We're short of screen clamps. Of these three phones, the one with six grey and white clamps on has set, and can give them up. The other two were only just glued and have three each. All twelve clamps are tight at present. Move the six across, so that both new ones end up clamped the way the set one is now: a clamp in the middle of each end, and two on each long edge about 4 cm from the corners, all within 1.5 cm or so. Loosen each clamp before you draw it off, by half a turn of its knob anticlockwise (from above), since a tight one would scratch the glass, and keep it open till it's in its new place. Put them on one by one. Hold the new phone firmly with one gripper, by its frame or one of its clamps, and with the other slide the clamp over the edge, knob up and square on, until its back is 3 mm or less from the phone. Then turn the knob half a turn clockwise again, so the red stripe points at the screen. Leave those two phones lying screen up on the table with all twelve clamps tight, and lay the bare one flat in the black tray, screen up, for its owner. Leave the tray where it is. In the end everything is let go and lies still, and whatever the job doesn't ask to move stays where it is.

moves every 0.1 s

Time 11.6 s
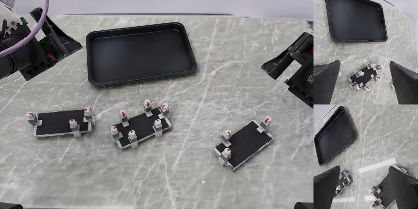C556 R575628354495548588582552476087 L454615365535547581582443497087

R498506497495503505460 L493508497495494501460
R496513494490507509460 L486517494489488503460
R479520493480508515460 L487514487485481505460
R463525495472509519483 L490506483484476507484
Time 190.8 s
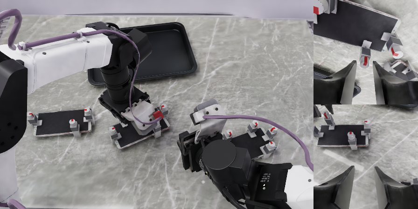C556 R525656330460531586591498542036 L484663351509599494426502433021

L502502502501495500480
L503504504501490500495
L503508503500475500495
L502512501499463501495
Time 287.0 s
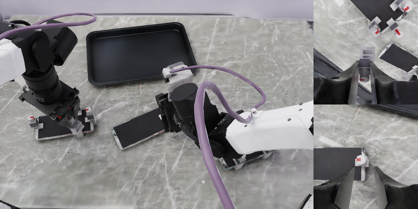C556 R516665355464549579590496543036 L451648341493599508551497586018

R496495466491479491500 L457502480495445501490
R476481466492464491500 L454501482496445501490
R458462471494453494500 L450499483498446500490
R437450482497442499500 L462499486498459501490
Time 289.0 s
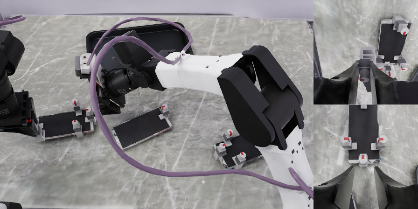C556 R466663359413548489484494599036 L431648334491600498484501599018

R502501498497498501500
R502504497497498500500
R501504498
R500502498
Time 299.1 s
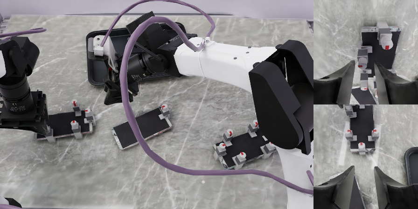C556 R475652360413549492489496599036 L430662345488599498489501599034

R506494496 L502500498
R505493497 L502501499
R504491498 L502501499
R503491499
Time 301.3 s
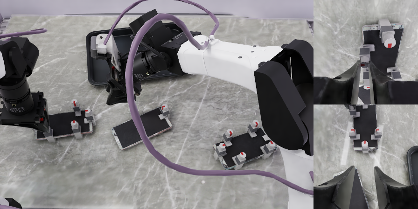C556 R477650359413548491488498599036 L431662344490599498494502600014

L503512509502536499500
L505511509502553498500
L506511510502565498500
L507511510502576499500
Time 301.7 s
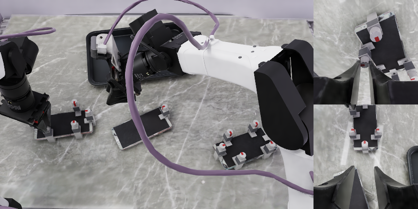C556 R477650359413548491488498599036 L432662346490599502538501592014

L507511510503583499500
L507511508502588499500
L508511506502590499500
L509511502501592499500
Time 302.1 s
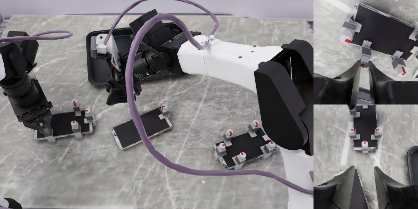C556 R477650359413548491488498599036 L434662347495600508587500549014

L509512498500593499500
L509512496499593499500
L509512493498593499500
L509512492498592498500
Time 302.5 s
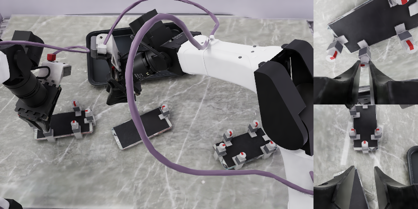C556 R477650359413548491488498599036 L437662346503599510591501459014

L509512491498591498500
L508512491498583498500
L507512490497576498500
L505512492497559499500
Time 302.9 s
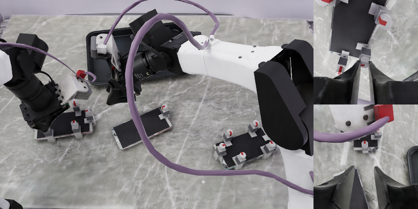C556 R477650359413548491488498599036 L439662343509599506540502408014

L504512492497546499500
L503511493497529500500
L502510494497518500500
L501508495496511500500
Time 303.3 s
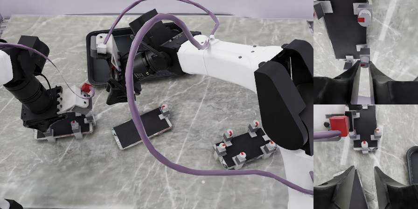C556 R477650359413548491488497599036 L438662342510599504514503401014

L501506495496507500500
L501502497497505500500
L501499500499504500500
L501500501499503500500
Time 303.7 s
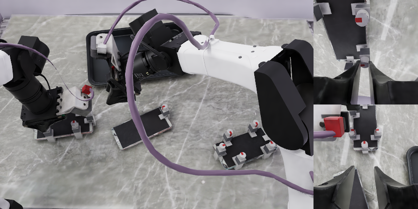C556 R477650359413548491488497599036 L438662342510599504510503401014

L502500501
hold
hold
L501500500498502500523
R500500501 L501500501499502500523
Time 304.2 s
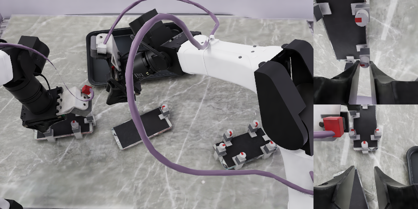C556 R477650359413548491488497599036 L438662342510599504510503401017

R501499501503500501464 L501500500498502500519
R502498501505500501464 L502499499
R517498490507499501477 L501497495496501500500
R531497477508498500500 L500496490495500500500
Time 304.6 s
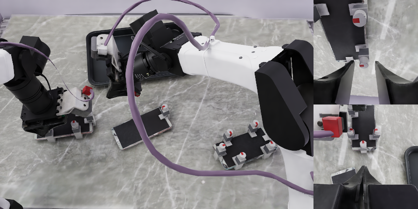C556 R477650359413548492488495599000 L438663342510600502509501400036

R553495458509498498500 L498486491495500502500
R564486451511498498500 L497477492495499503500
R573484449514498498500 L502463513500501504500
R576488450515498497500 L509454529504502505500
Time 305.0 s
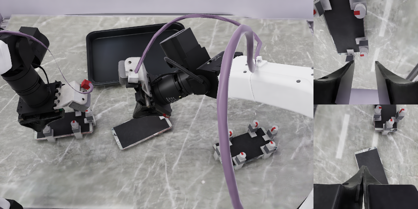C556 R497647341414551494485486598000 L439655344507600501507500400036

R576496458521499493500 L527457541507507503500
R576504463525500489500 L542465544507512502500
R557500470535497490500 L561484527504517500500
R539495474543495492500 L573497513501521499500
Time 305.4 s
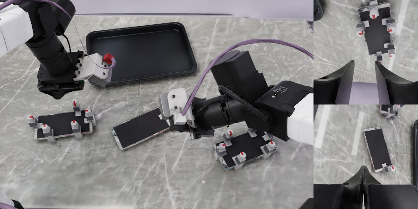C556 R517641329416554509483459589000 L453645357507599509490509401036

R505502484540491494500 L580507499498523498500
R478513491534490495500 L583509496498524497500
R456534513524493492500 L584509497498523496500
R445549527517496491500 L586510496497522496500
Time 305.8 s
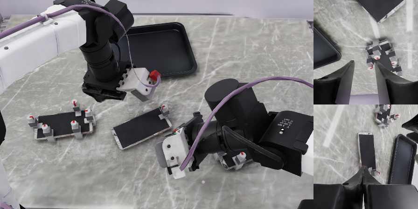C556 R510643325418555514469435570000 L479648355508600505463508407036

R441558535513498490500 L588510499498520495500
R437549537512498493500 L589510500498519494500
R437530534512497498500 L576512501498515494500
R442521529510497500500 L563513501499511494500
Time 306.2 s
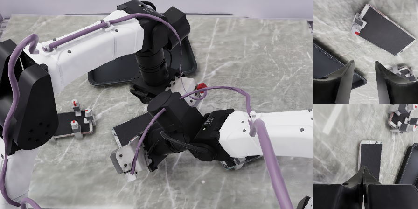C556 R494662334426565514457437564000 L506652356513599503445510417036

R461512519508498501500 L538510499498506496500
R477507511505499501500 L520506498498503497500
R490503505503500501500 L509501498498501498500
R494501502 L504499498498500497500
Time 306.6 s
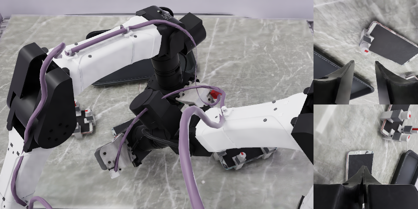C556 R487664337425564516456434561000 L512654356513599502442510419036

R495503501 L504499498498500497500
R497504500 L504500498498500498500
R497505500 L504500498498500498500
R497505499 L504500498
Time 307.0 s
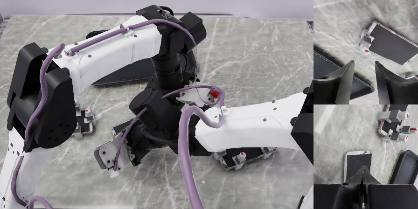C556 R486664338425564517457433561000 L512654356514599502442510419036

R497505499 L504500498
R498503499 L503500498
hold
hold
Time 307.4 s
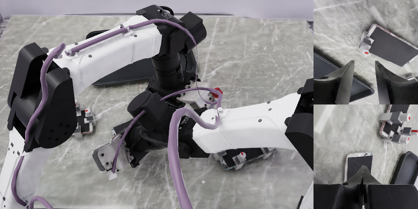C556 R485665338425564517456433560000 L513654355515599500441509419036

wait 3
L503505503501500499500
L506510506501500497500
L505518505500500498500
L502525503
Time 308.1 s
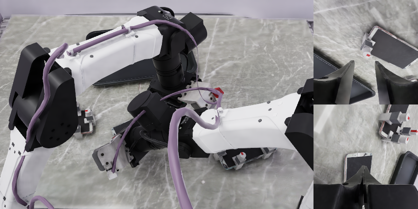C556 R485665338425564517457433560000 L514655356517599500442510420036

L498526501498500501500
L496524500
L499515502
L499510502
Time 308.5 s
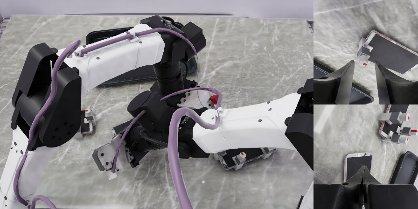C556 R485665338425564517457433560000 L513661355515599498441507419036

L499506502
L498506502
L498506501
L498506501
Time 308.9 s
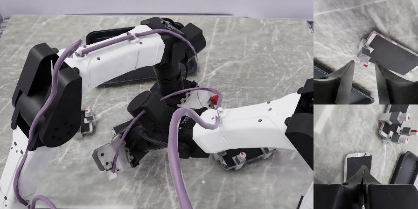C556 R485665338425564517457433560000 L513662355515599498441507419036

L498503501
hold
hold
L501498501
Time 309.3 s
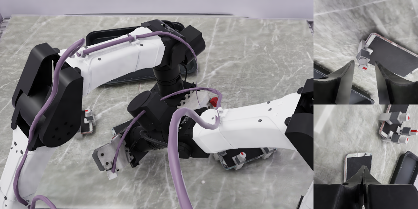C556 R485665338425564517457433560000 L513663355515599498441507420036

L500498501
L500498500
L500498500
L500498500
L500498500
L500498500
L500498500
L503497504501500498500
L505495508502500496500
L502496505502500496472
L497496502502499497472
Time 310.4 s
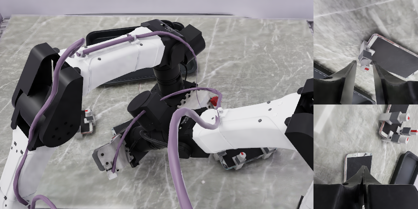C556 R485665338425564517457433560000 L514663355517599498441509420029

L496497501501494498480
L497496502501489498495
L498497503499475498495
L499498504497462497495
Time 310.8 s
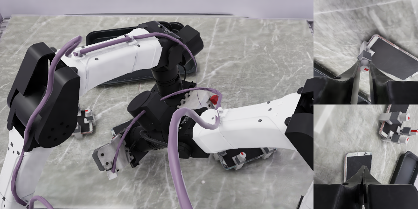C556 R485665338425564517457433560000 L514663355518598499445509417014

L499498505495445497504
L499498505494433496500
L497498504492421497500
L495499504491414497500
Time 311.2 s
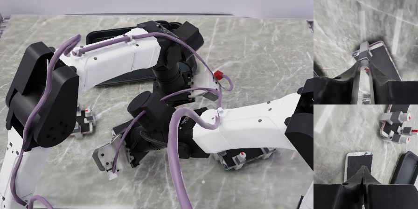C556 R485665337425564517456433560000 L515663357520598504493506400014

L492500501490409499500
L489501500490406501500
L489503502491405504500
L490505504492404507500
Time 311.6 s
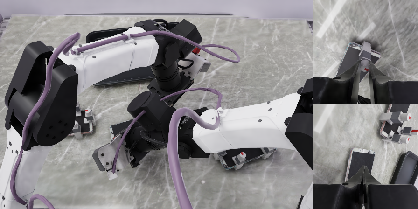C556 R485665337425564517456433560000 L515663358515599508566495425014

L494506510493403507500
L499507515495403507500
L498507514497404505500
L496507512499404505500
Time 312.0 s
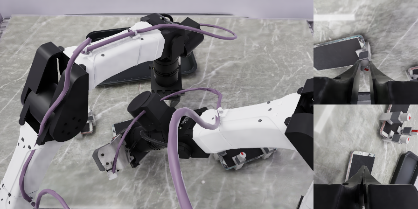C556 R485665337425564517456433560000 L514663361503600507600497498014

L494507508500411504500
L493507507500418504500
L493507506501435504500
L493507506501451505500
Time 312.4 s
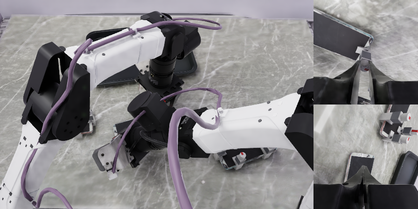C556 R485665337425564517456433560000 L511664361495600503572501569014

L494503506501469505500
L495501507502481505500
L496498508503489504500
L497495508503493503500
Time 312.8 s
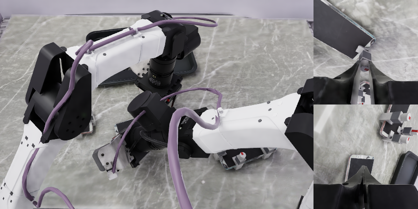C556 R485665337425564517456433560000 L511663362495600502558501581014

L496495507503495504527
L495497507502496504527
L494500505502497505522
L492504503501497505500
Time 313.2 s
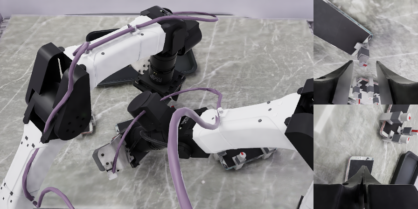C556 R485665337425564517456433560000 L512661363497600504557499582040

L491506502500497506500
L491506502500497506500
L492505503500498506500
L495504504502503504500
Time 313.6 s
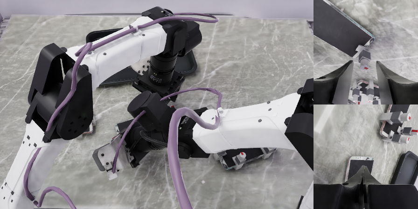C556 R485665337425564517456433560000 L511662363493600503556501583040

R500499501 L498502505503508502500
R498500503 L501502506503521500500
R497500505501501501500 L504504507503532499500
R494503510 L505510506503540499500
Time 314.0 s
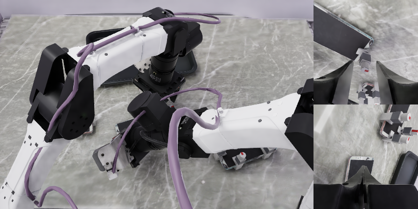C556 R485665337425564517456433560000 L511662364492600505564501577040

R490507515500502500500 L503515504502544500500
R489507517 L501517502501538501494
R488502518501503502500 L501513501501531500494
R491495515502502503500 L503508502502521499495
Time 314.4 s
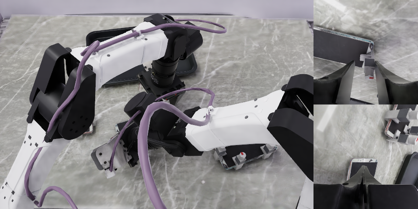C556 R485669339427567517455435562000 L511667364493600507587503549035

R492492511502502503500 L502506502502513499500
R491491511502501503500 L503502502502508498500
R492491511502501503500 L502500501501506498500
R492492511502501503500 L502500501501505499500
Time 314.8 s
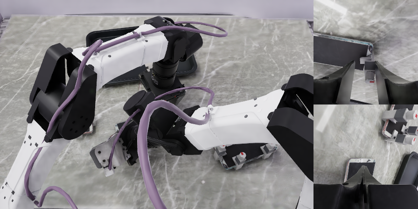C556 R484668340427566517456435562000 L512668364494600507590502544035

R494495509502501502500 L502499500501504499500
R496498505 L502499500501503499500
R498499502 L502499500
R499498501 L502497500
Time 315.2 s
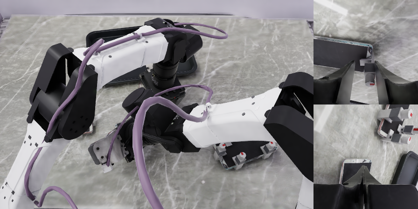C556 R483668342426565518457434561000 L512669365494600508591502541035

R499498501 L502496501
R499498501 L501496500
L501496500
L500496500
L500496500
L500496500
L501496500
R499503505501500502500 L508496496501502499500
R497505510502499503500 L514496492501504500500
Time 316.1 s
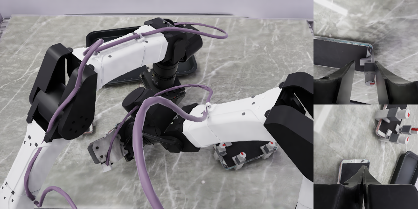C556 R482667343425564519458432561000 L512669365494600508591502541035

R497514512501500502500 L513496493501504500500
R500524510 L512495495501504500500
R499523504499499499500 L508496498
R498518499 L504498500
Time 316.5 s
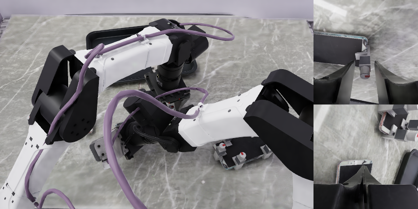C556 R483673346426564521459433562000 L515667363496599509592501538035

R498509497
R499504497
R500503497
R501504496 L501502500
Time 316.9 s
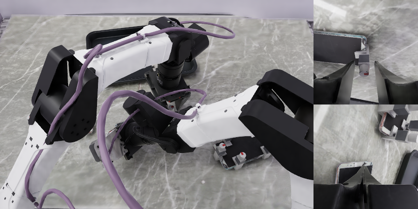C556 R482674347425563521460432561000 L515666363496599510592500538035

R501505496498498499500 L500504499
R502506496498498499500 L500506499
R502505495498498499500 L500507499
R502505496 L500506499
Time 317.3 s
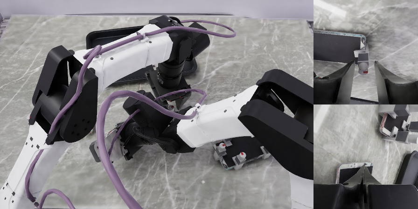C556 R482674346425563521460432561000 L516666363496599510593500538035

R502504497 L499507499
R503504498 L499505500
R503504498 L499503500
R503504499 L499502500
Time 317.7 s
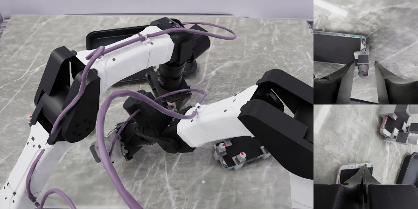C556 R481674346425563519459432561000 L516667363495599509593501537035

R503504498
R503504498
R503503498
R502502499
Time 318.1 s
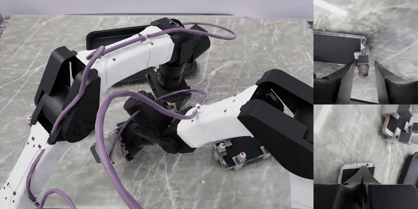C556 R482675346425563519459433561000 L515667363495599509593501537035

hold
hold
R500504501 L499500500500499500466
R498508501501500501500 L498498499500498500466
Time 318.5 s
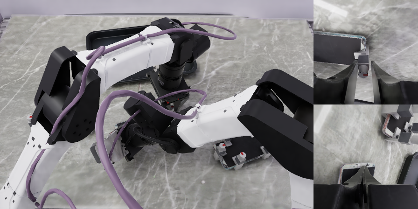C556 R482675346425563519459433561000 L515667363495599509593501537023

R498508501 L499499500500498499478
R499508501 L500499500500498499483
R501508499 L497496498500498499483
R502508499 L494494495499497500483
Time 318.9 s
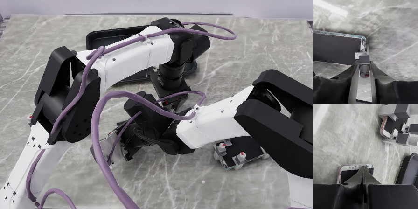C556 R481675346423561520460430559000 L515667363495599509593501537018

R503507498 L498494495498497501490
R503507498 L502494496497497502490
R504507497498500497500 L508494498497498502490
R504507497498500497500 L514494500497498502490
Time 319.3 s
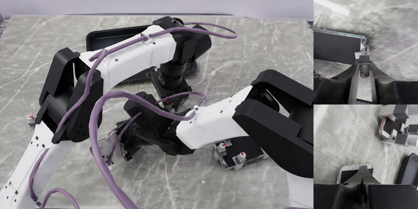C556 R480675347423560520461430559000 L516667363492599507592504538018

R504507497498500497500 L523493506500499498490
R504507498498501497500 L530493511503499495490
R506509496497501496500 L524494508503498495490
R508511495496501495500 L514494502501498497490
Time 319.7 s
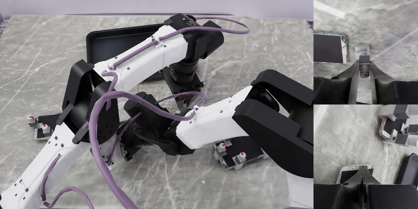C556 R480675347423560520460430559000 L524667367496599511593500537018

R506502496497501496500 L503495496
R504492498498501498500 L501495496
R503492498 L501495497
R503493498 L503495499
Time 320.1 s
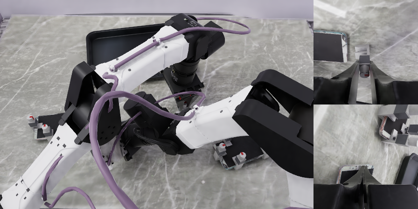C556 R480675347423561520460430559000 L524667366495599510593501537018

R503493498 L503495499
R503492498 L503496499
R503493498 L501498498
R503493498 L501498498
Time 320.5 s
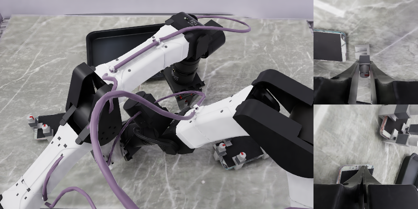C556 R481675346424562520459431560000 L524666367495599510592500539018

R503493498 L501498498
R501493500 L501498498
R499493501 L502498499
R497494502 L502498500
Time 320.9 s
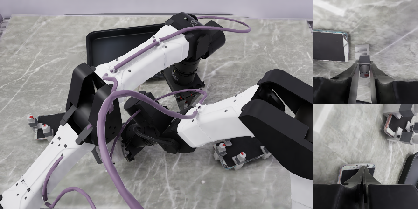C556 R482675345426564519458433561000 L524666366495599509592500539018

R496494503 L501498500
R496494503 L501498501
R496494503
R496494503
R496494503
R496495503
R496495503
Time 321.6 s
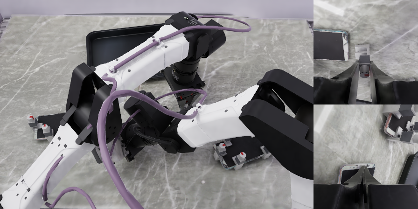C556 R482675345426564519458434562000 L525665366496599510592500539018

R496495503
R496495502
R496495502
R497496502 L502499503502500498490
R498497502501499501500 L505496505505500495490
R502499499500499499500 L503483503506500494490
R505501497498499497500 L502463503509499491490
